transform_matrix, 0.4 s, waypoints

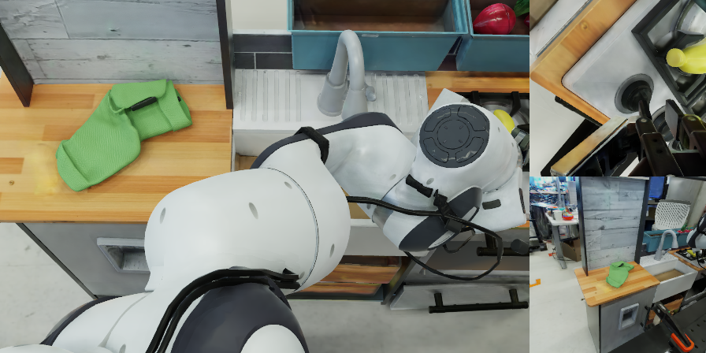R 615 -554 54, 23 -48 -85, 71 -51 48, 18. Camera 230 -196 922, 41 0 -91, 0 -100 0
matrix: 0.666 0.711 0.225 0.615 0.711 -0.513 -0.481 -0.554 -0.227 0.480 -0.847 0.054; gripper: 0.018

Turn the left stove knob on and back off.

matrix: 0.806 0.552 0.213 0.613 0.578 -0.656 -0.485 -0.553 -0.128 0.514 -0.848 0.051; gripper: 0.019
